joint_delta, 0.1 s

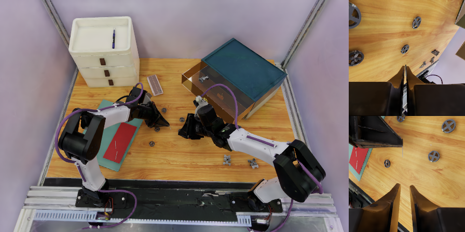R joints 41 83 45 0 -9 39, 258 -13 102, 47 63 -62, 29 -77 -57, 16. L joints -20 104 57 -10 33 -55, 324 60 60, 24 -68 -69, 32 -62 72, 0. Camera -164 1 957, 51 2 -86, 3 -100 -1

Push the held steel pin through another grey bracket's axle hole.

R500509500502499500500 L474457480583530437499
